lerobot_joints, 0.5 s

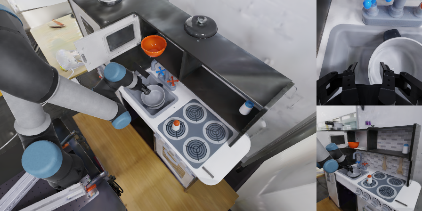R joints -188 -73 137 -185 -85 -7, 526 78 519, 51 1 -86, 1 -100 -1, 41. Camera 176 -404 1313, 35 38 -85, 74 -68 0
{"j1.pos": -188.4, "j2.pos": -72.9, "j3.pos": 136.8, "j4.pos": -184.6, "j5.pos": -85.3, "j6.pos": -7.4, "grip.pos": 49}

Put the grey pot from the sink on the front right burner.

{"j1.pos": -188.3, "j2.pos": -72.9, "j3.pos": 136.7, "j4.pos": -184.6, "j5.pos": -85.4, "j6.pos": -7.4, "grip.pos": 0}
